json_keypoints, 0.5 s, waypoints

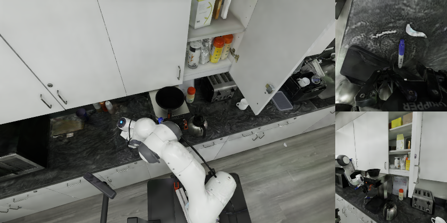R 577 358 106, 25 -27 -93, 68 73 -3, 60. Camera -89 198 1412, 55 -4 -84, -7 -100 0
{"arm": {"points": [546.8, 390.6, 217.2, 550.1, 328.6, 107.0, 604.2, 387.0, 104.6]}}

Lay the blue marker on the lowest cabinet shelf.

{"arm": {"points": [574.1, 374.0, 159.3, 579.1, 305.8, 53.0, 631.3, 365.2, 46.9]}}
